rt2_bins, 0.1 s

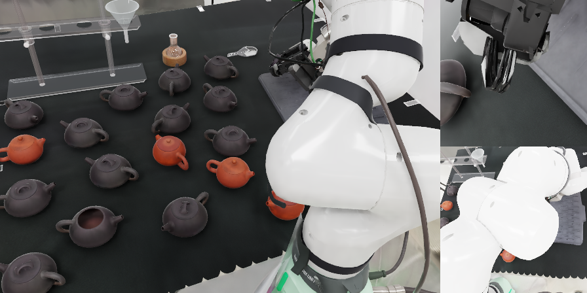R 640 -235 71, 54 57 -62, 74 -68 1, 54, tips -13 -77 260, -14 1 267, -38 -48 187, -55 -49 184, -73 -50 175. Camera -247 307 724, 66 -27 -70, -35 -94 4

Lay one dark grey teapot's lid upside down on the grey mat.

0 128 128 124 128 128 128 164 128 128 128 128 128 128 128 128 128 128 128 128 128 128 128
